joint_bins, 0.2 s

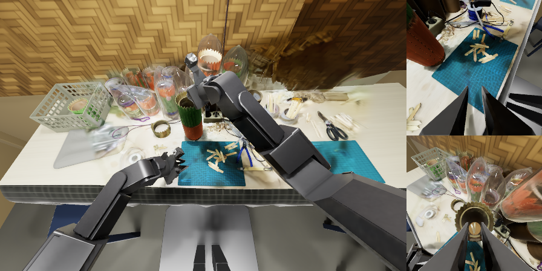R joints -35 7 44 -101 -28 -8 68, 586 64 291, 56 54 -63, 69 -72 0, 23. L joints -9 -25 -16 106 21 -38 -43, 393 104 95, 37 -63 -69, -86 -51 0, 25. Torso joints 40. Base. Camera 221 26 614, 51 0 -86, -1 -100 0

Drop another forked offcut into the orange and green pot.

128 128 128 128 127 128 131 62 128 128 128 128 128 128 128 69 128 128 128 128
